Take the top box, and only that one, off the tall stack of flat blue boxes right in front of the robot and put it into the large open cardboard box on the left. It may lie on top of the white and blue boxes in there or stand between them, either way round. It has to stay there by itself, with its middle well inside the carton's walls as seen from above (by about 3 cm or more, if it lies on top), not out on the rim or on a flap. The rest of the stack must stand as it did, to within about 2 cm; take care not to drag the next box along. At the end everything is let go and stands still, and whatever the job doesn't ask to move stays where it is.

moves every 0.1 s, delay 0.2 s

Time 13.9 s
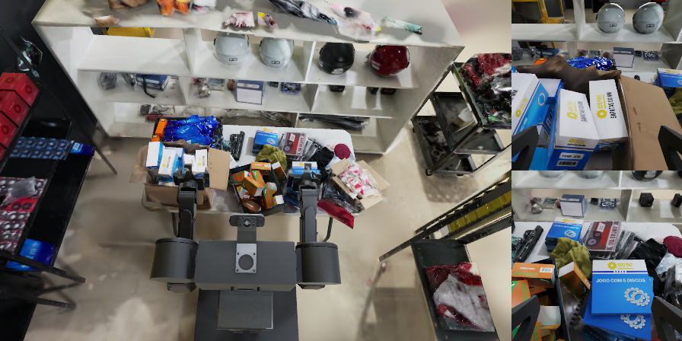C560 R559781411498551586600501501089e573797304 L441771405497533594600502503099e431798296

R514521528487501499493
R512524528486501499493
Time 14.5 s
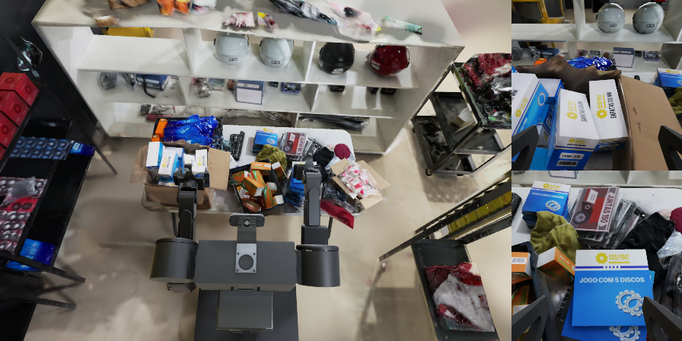C560 R566794425499572570600501500074e576792321 L441771405497533594600502503099e431798296

R507514516492500499500
R506512512493500500493
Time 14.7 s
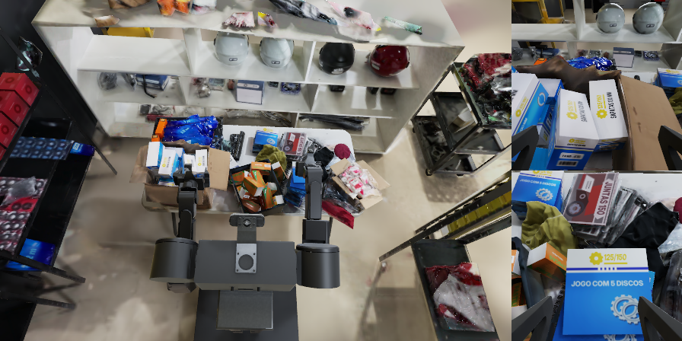C560 R568798430499577564600501500070e577790325 L441771405497533594600502503099e431798296

R505511512493500500493
R506508514494500499500
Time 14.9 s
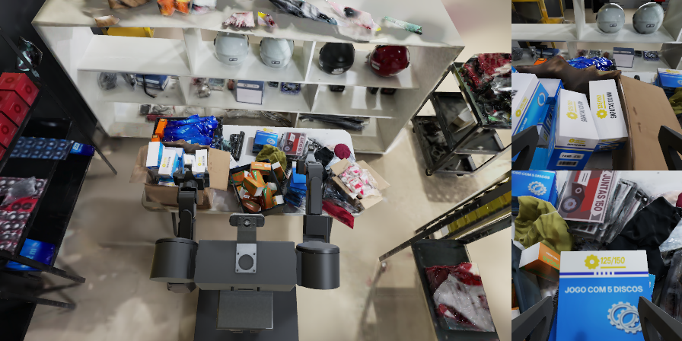C560 R568801431499580560600501500067e578788329 L441771405497533594600502503099e431798296

R505507512495500499500
R505507509495500499500
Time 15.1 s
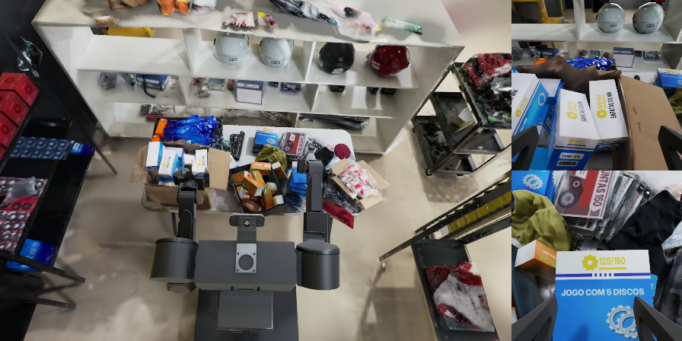C560 R569802434499582557600501500062e578787331 L441771405497533594600502503099e431798296

R505506508496500499500
R505503508497499499500
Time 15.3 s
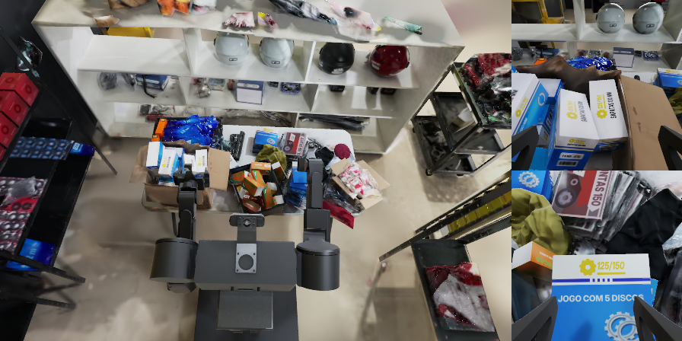C560 R570804435499584555600501500062e578786333 L441771405497533594600502503099e431798296

R504503508497499499500e508491511
R504503508496500499500
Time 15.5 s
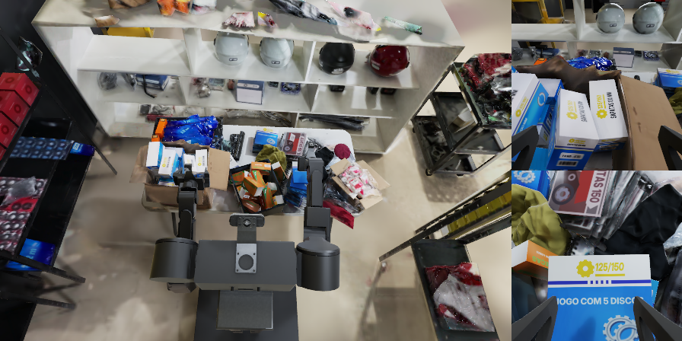C560 R570805436499585553600501500062e579785335 L441771405497533594600502503099e431798296

R504502507497500498500
R503500505
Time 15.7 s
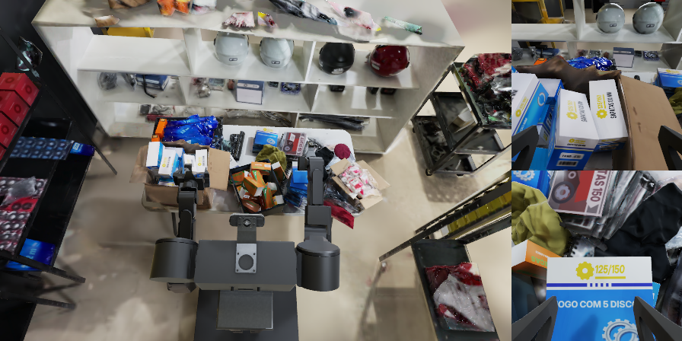C560 R571806437499586551600501501062e579784336 L441771405497533594600502503099e431798296

R502499502
R502498502
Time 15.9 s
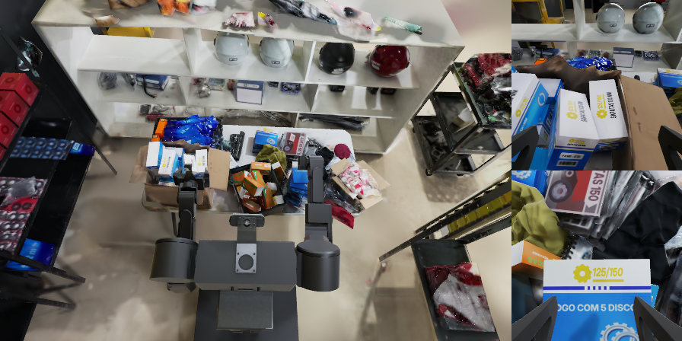C560 R571806438499586550600501501062e580783337 L441771405497533594600502503099e431798296

R502498502
R502498503
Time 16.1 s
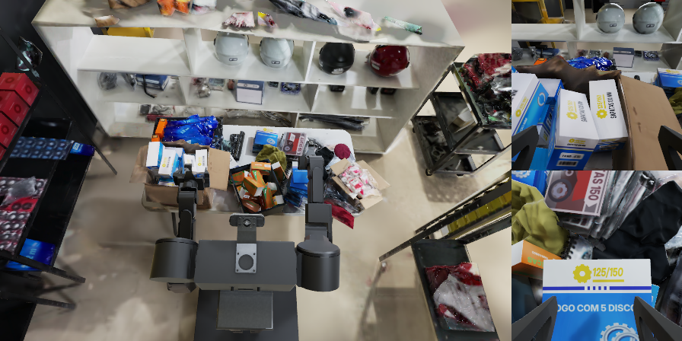C560 R571807438499586550600501501062e580783337 L441771405497533594600502503099e431798296

R502498502
hold
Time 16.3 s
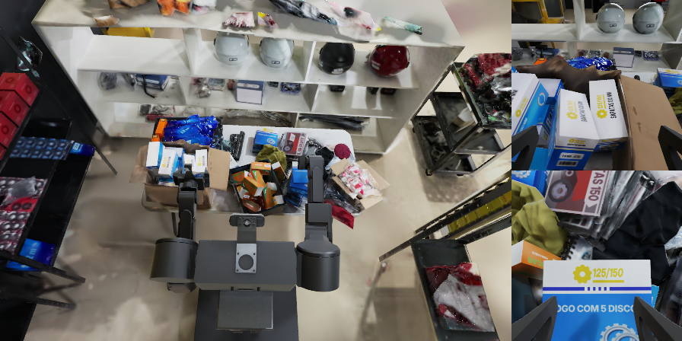C560 R571806438499586550600500501062e580783337 L441771405497533594600502503099e431798296

hold
hold
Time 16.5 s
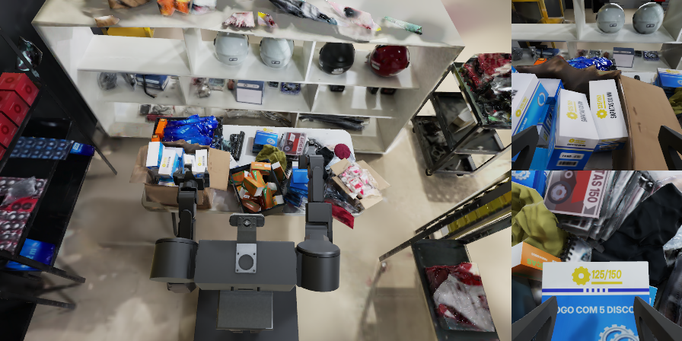C560 R571806438499586550600500501062e580783338 L441771405497533594600502503099e431798296

R503505513494500500500
R505510527489500500500
R507509534487501500500
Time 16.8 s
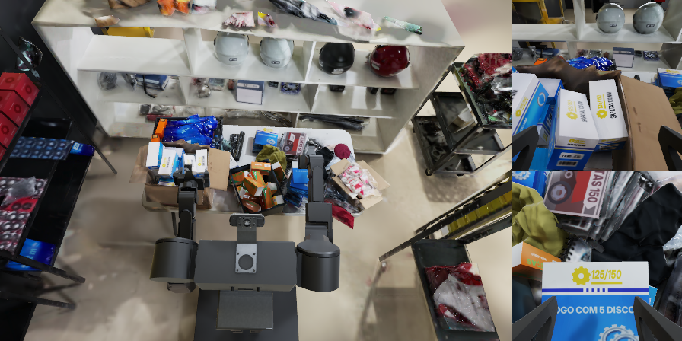C560 R571807439499588548600500501062e580780341 L441771405497533594600502503099e431798296

R506516530487501500500
R503527525486500501500
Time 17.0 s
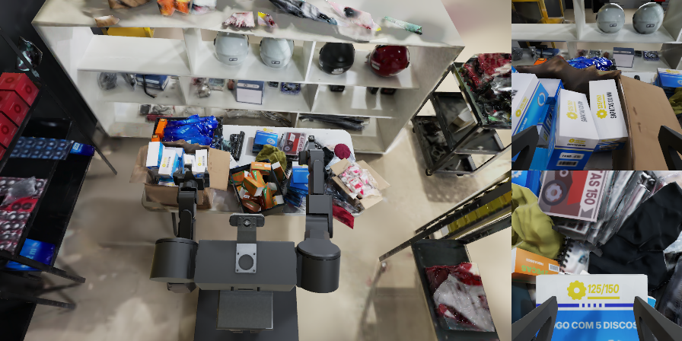C560 R573807447500591541600500500062e580774349 L441771405497533594600502503099e431798296

R498534511489500501500
R495533499493500501500
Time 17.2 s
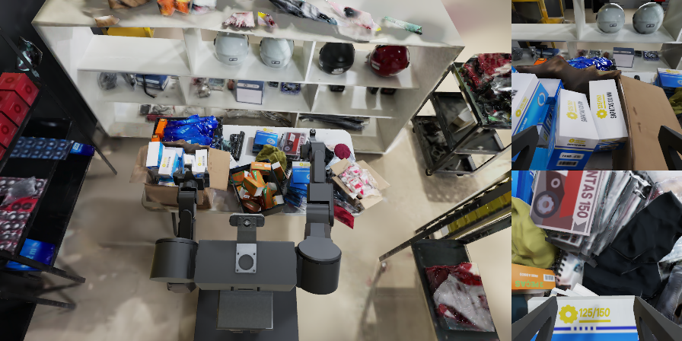C560 R576810454501593536600499500062e580766357 L441771405497533594600502503099e431798296

R489532489493499501500
R486528486491499501500
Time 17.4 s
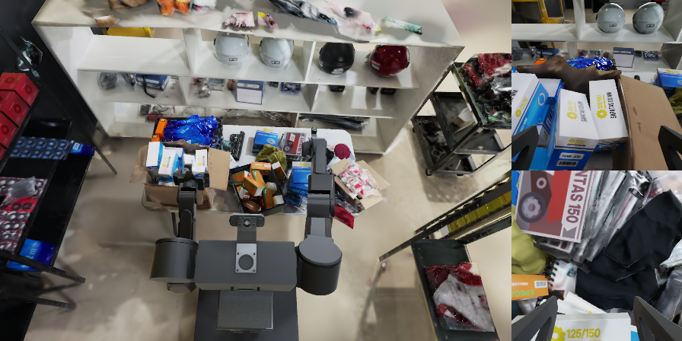C560 R578813455501594533600499499062e580762361 L441771405497533594600502503099e431798296

R482516485489498501500
R480506483487498502500
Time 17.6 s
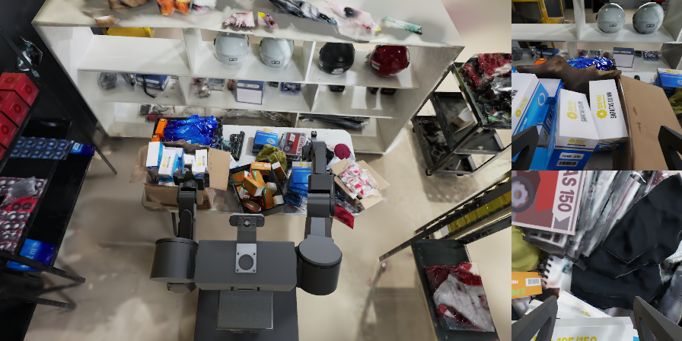C560 R579819452502596527600499498062e580762361 L441771405497533594600502503099e431798296

R480502484488498502500
R481504483489498502500
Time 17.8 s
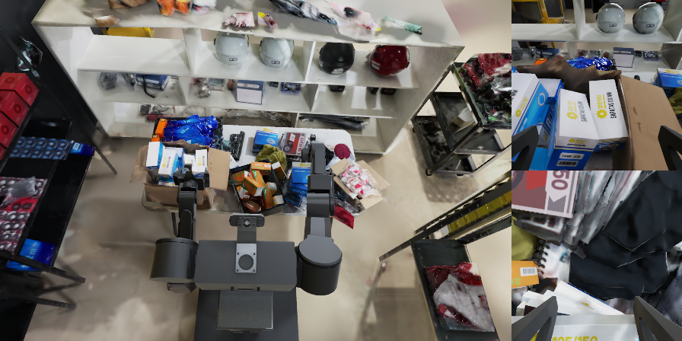C560 R578820448501598518600499498062e579761361 L441771405497533594600502503099e431798296

R481505482493498501500
R481504483496498501500
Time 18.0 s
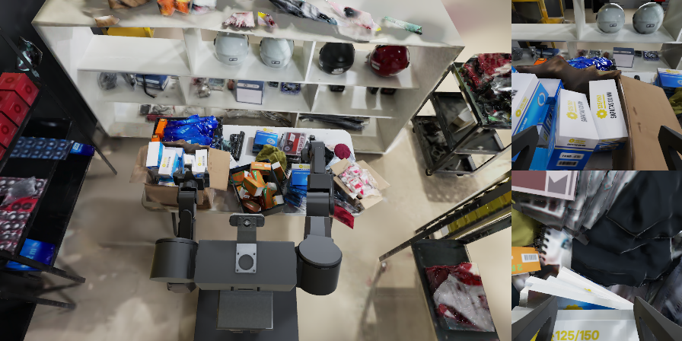C560 R577820445501600509600499499062e579761362 L441771405497533594600502503099e431798296

R482506488
R483507489
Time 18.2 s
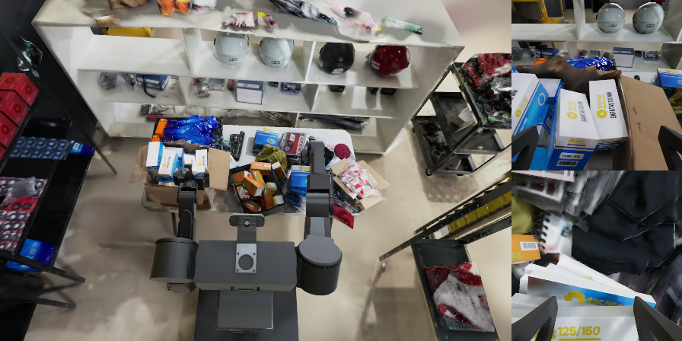C560 R576819442502600506600498499062e579763360 L441771405497533594600502503099e431798296

R483507487
R483509485
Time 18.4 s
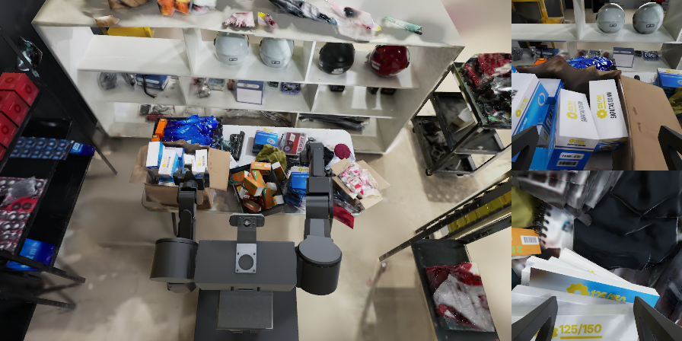C560 R576819441502600506600498499062e579765358 L441771405497533594600502503099e431798296

R484509488
R485509489
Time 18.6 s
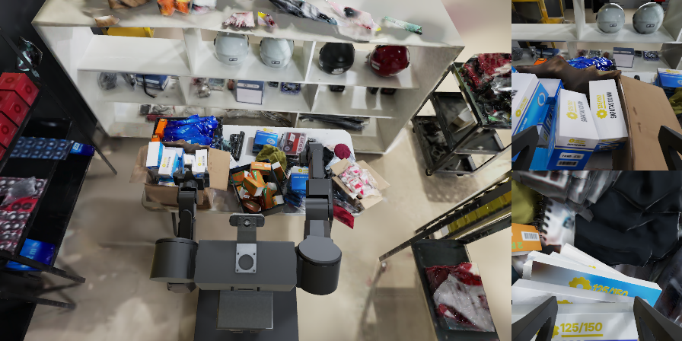C560 R575819439503600507600497500062e579767357 L441771405497533594600502503099e431798296

R486510488
R486511487e501510490
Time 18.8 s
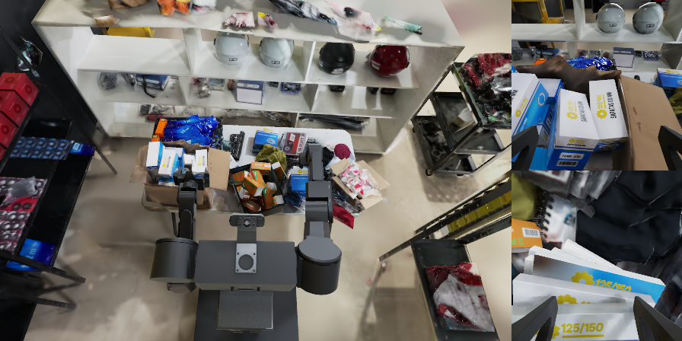C560 R575819438503600507600497500062e579769355 L441771405497533594600502503099e431798296

R486511486499500503500e501510490
R491510486
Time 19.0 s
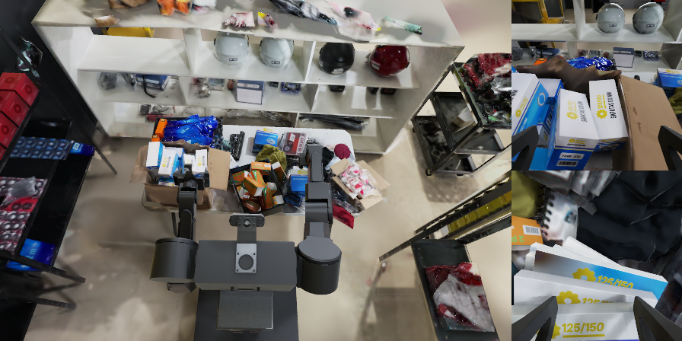C560 R572819437500600507600500499062e579770354 L441771405497533594600502503099e431798296

R497508489
R498508492
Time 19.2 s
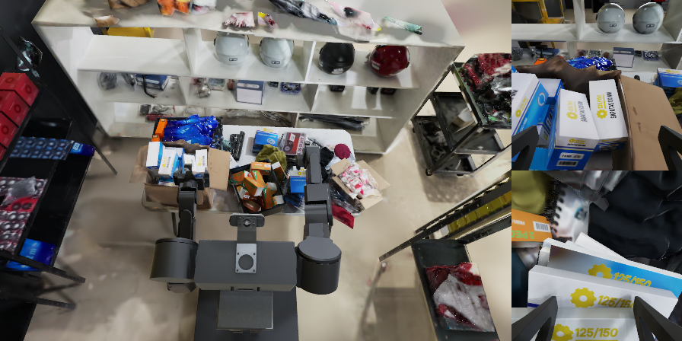C560 R570820436500600507600500500062e579771353 L441771405497533594600502503099e431798296

R498508493
R498508493
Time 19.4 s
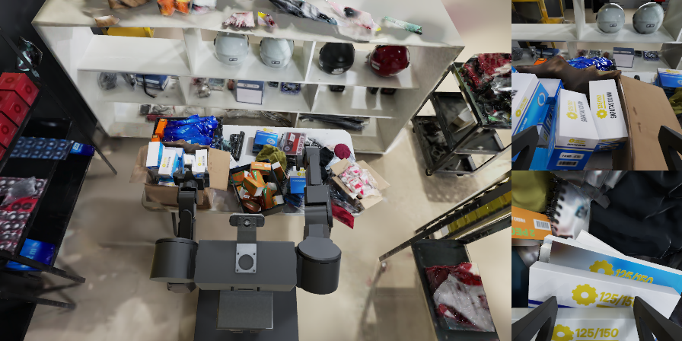C560 R570820435500600507600500500062e579771353 L441771405497533594600502503099e431798296

R499508493
R499508493
R498507494
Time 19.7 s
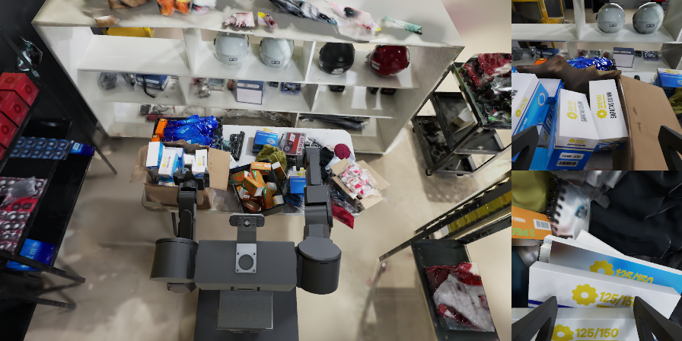C560 R570820435500600507600500500062e579772352 L441771405497533594600502503099e431798296

R499507495
R499505496
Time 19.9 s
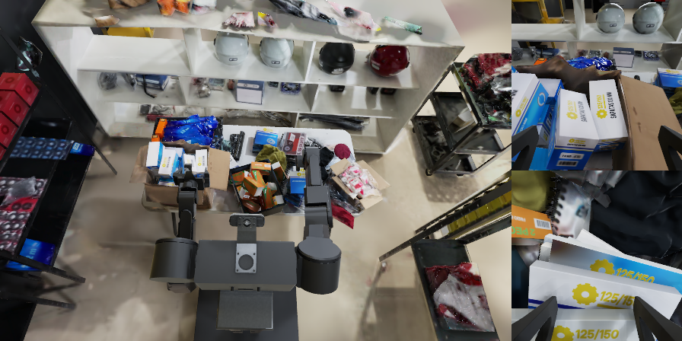C560 R570820435500600507600500500062e579772352 L441771405497533594600502503099e431798296

R499503497
R499503498
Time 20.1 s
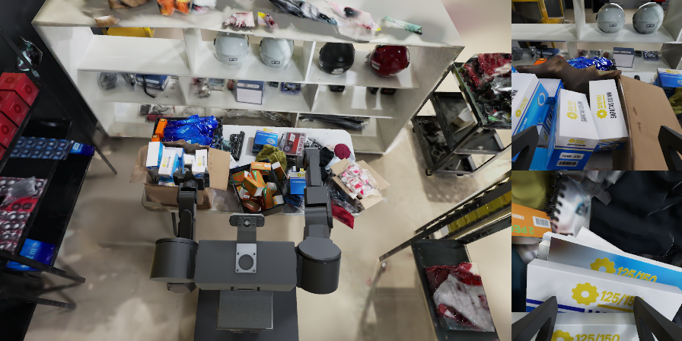C560 R570821434500600507600500500062e579772352 L441771405497533594600502503099e431798296

R499503498
R499502499
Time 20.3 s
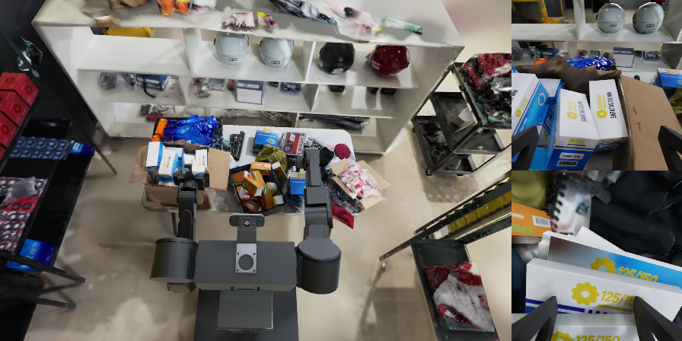C560 R570821434500600507600500500062e579772352 L441771405497533594600502503099e431798296

R499502499
R499502499
R499502499
hold
R499502499
R499502499
R500489503507500500500
R501477508514500500500
R501468506519498499500
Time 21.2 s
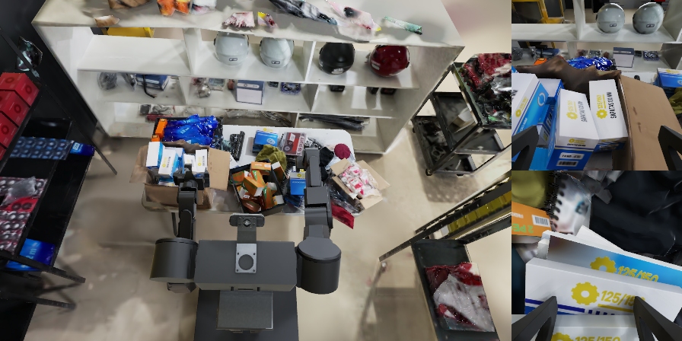C560 R570821434500600508600500500062e579774350 L441771405497533594600502503099e431798296

R504459508522498498500
R505460505521494494500
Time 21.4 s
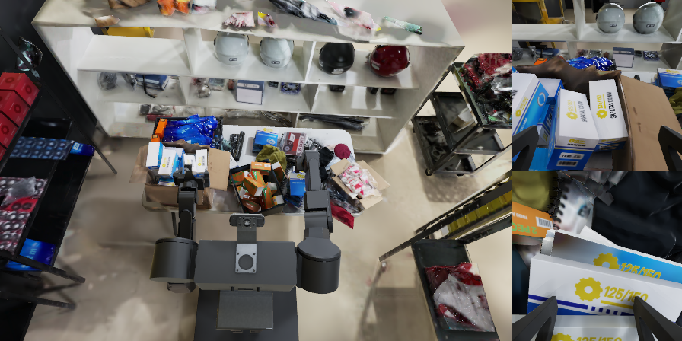C560 R569819433500599517600500501062e580777346 L441771405497533594600502503099e431798296

R504466501518490490500
R503472495516488488496e523502481
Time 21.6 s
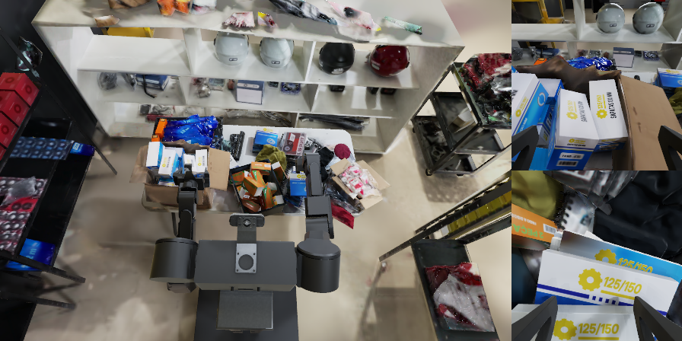C560 R570814433501596529600498504062e582779341 L441771405497533594600502503099e431798296

R501475491515488488500e525500479
R501475489514487488495
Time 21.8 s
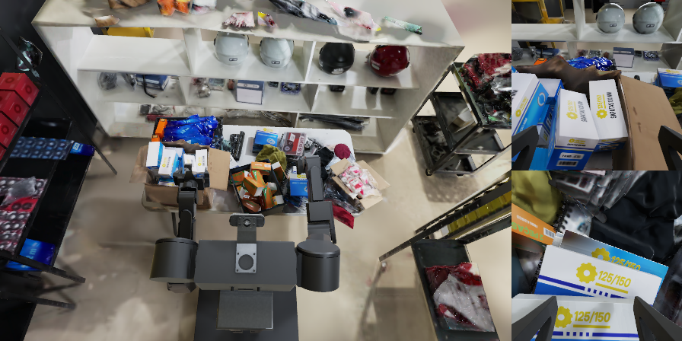C560 R570812431505593537599490511061e586781336 L441771405497533594600502503099e431798296

R500474490515487488500
R498474490516487488500
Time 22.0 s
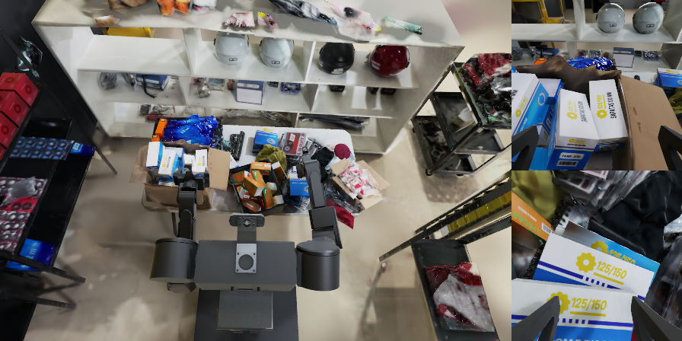C560 R571811427509589544597482518058e590782332 L441771405497533594600502503099e431798296

R498475488515487488500
R498476487514487488500
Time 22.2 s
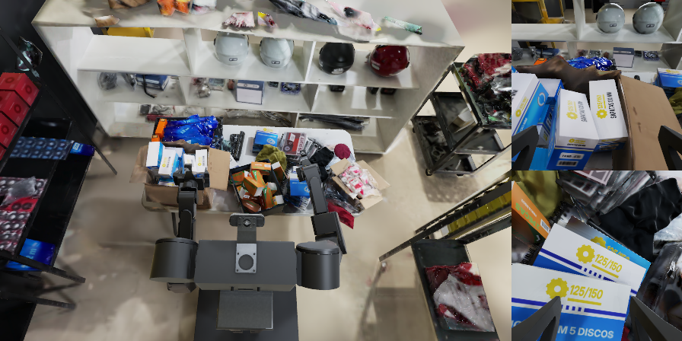C560 R571808424511584553593473524056e593782326 L441771405497533594600502503099e431798296

R498475487515487488500
R498477487515487488495
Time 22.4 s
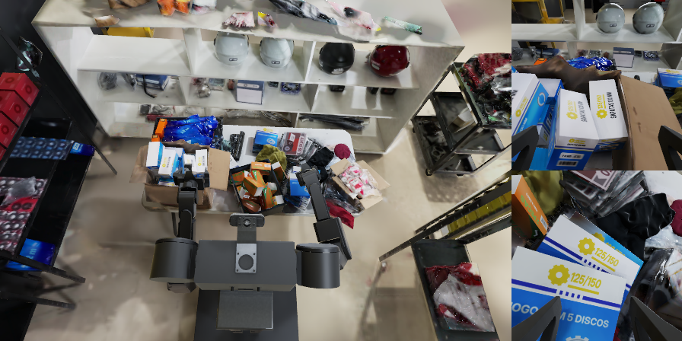C560 R571807421513579560588464529056e597782321 L441771405497533594600502503099e431798296

R497480485514487488495
R496482486513487488500
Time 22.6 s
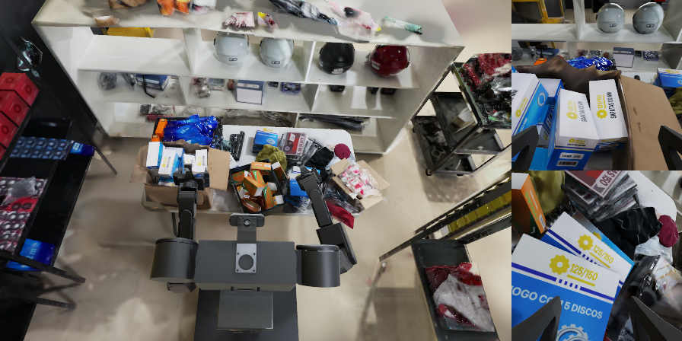C560 R571805418513573567583454533054e601782316 L441771405497533594600502503099e431798296

R495483486513487489500
R496485486514487489500
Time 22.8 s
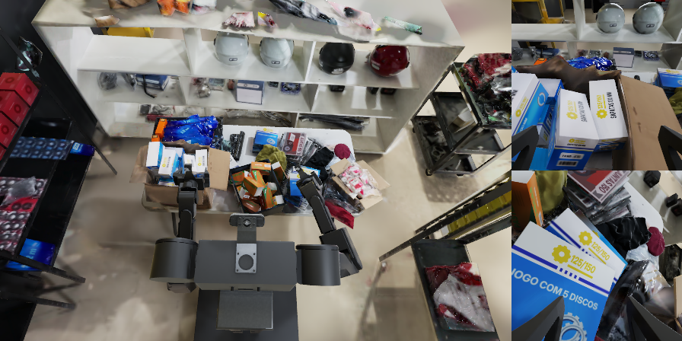C560 R571804414513566574576445536051e605780312 L441771405497533594600502503099e431798296

R496487485514487488500
R496490484513487489500
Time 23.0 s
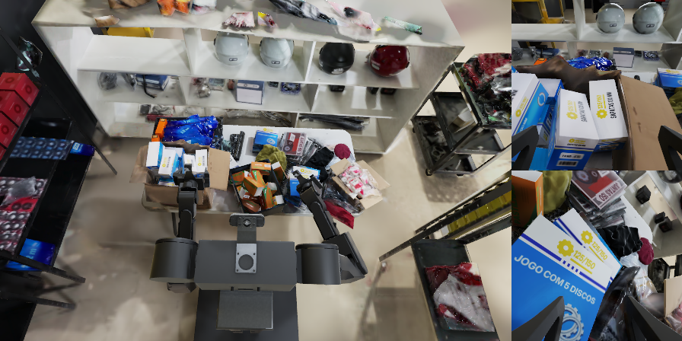C560 R571803411511559580568437537051e608779307 L441771405497533594600502503099e431798296

R495490485512487489500
R496491485512488489500
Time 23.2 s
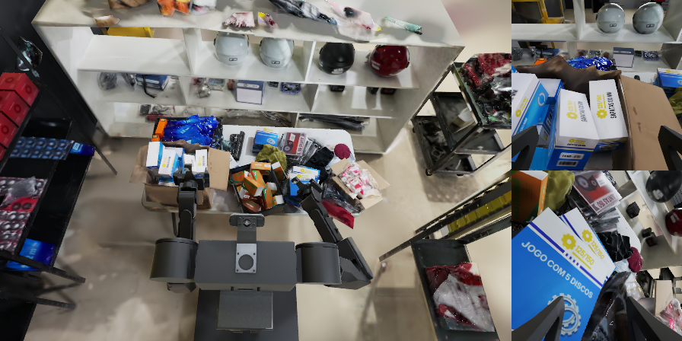C560 R570803407508551585560429537051e611777302 L441771405497533594600502503099e431798296

R495491485513487489500
R495493484513487489500
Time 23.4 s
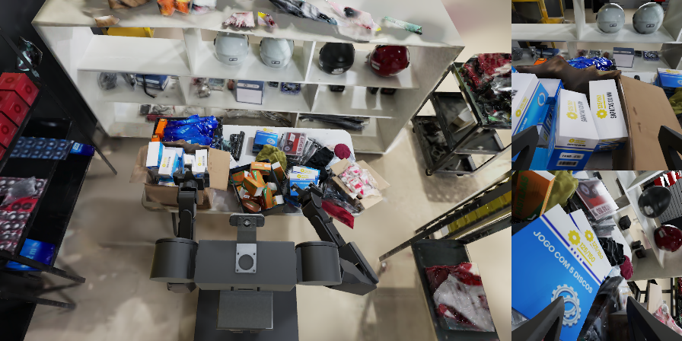C560 R570803404505544590551422536051e614775298 L441771405497533594600502503099e431798296

R495494484512487489500
R496496487511488489500
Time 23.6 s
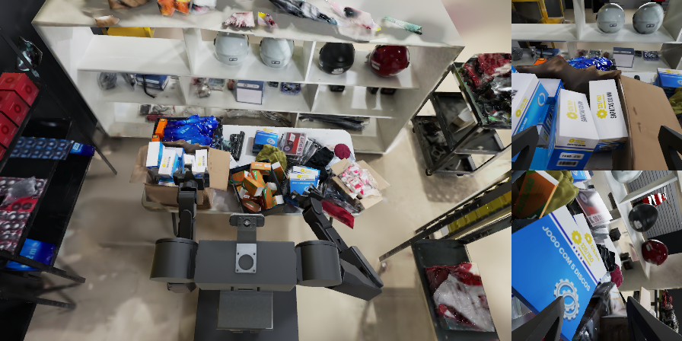C560 R570803400501536593541415533051e616773295 L441771405497533594600502503099e431798296

R497498489512488489500
R499505491511488489500
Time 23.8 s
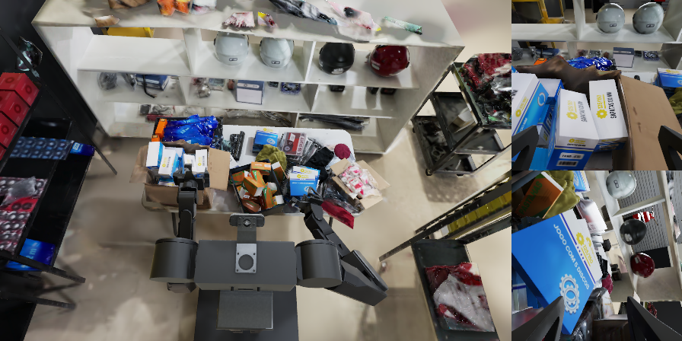C560 R568803397494529596532410529051e618771292 L441771405497533594600502503099e431798296

R500511491510489488500
R501517496510490489500
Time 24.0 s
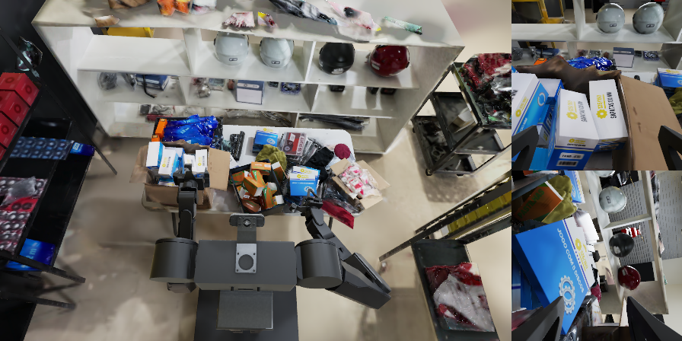C560 R568804394488521597524406523051e619770290 L441771405497533594600502503099e431798296

R501519501508491491500
R502519504506494492500
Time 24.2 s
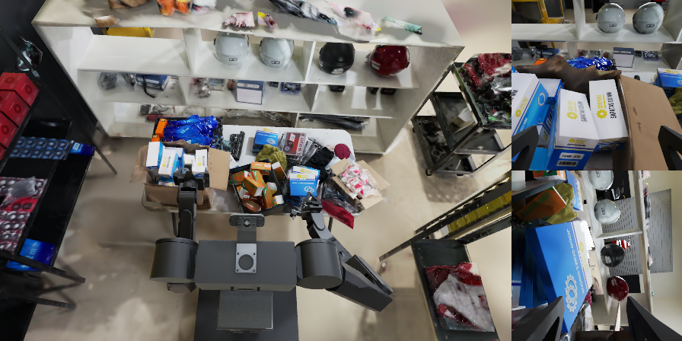C560 R567806392481515597515403517051e619770289 L441771405497533594600502503099e431798296

R498512506506495495500
R494507508506496497500
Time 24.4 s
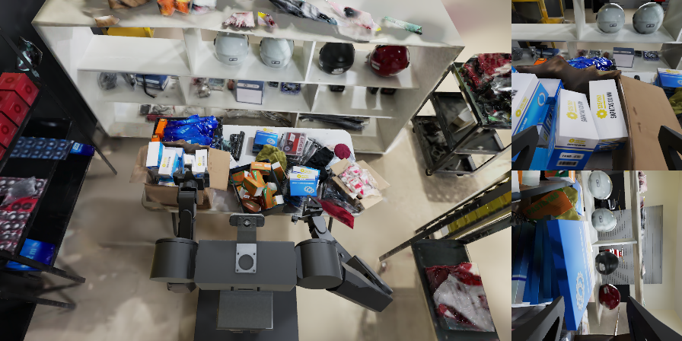C560 R570812391478513597507401515051e619770289 L441771405497533594600502503099e431798296

R493503510506496497500
R494499512506496498500
